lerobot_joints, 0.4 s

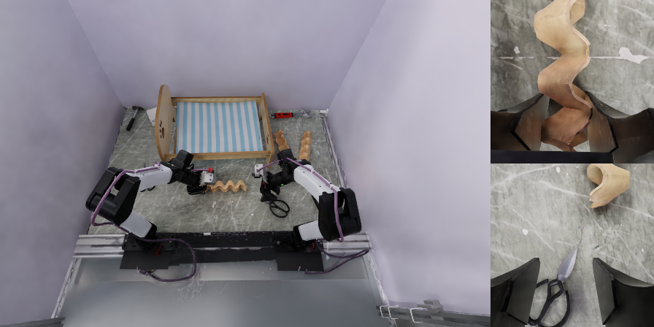R joints 16 80 45 -45 -43 -66, 198 -150 69, -7 70 -71, 99 -2 -11, 62. L joints -25 89 40 -17 36 58, 235 108 20, 4 -68 -73, -100 0 -6, 42. Camera -193 -20 974, 51 -5 -86, 0 -100 6
{"right_j1.pos": 16.0, "right_j2.pos": 79.7, "right_j3.pos": 44.8, "right_j4.pos": -44.8, "right_j5.pos": -43.1, "right_j6.pos": -65.6, "right_grip.pos": 72, "left_j1.pos": -25.4, "left_j2.pos": 88.8, "left_j3.pos": 39.7, "left_j4.pos": -17.1, "left_j5.pos": 35.9, "left_j6.pos": 57.6, "left_grip.pos": 49}

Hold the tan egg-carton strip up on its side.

{"right_j1.pos": 25.0, "right_j2.pos": 85.2, "right_j3.pos": 49.4, "right_j4.pos": -28.1, "right_j5.pos": -47.2, "right_j6.pos": -58.0, "right_grip.pos": 71, "left_j1.pos": -25.4, "left_j2.pos": 89.1, "left_j3.pos": 39.7, "left_j4.pos": -17.6, "left_j5.pos": 35.5, "left_j6.pos": 57.7, "left_grip.pos": 46}
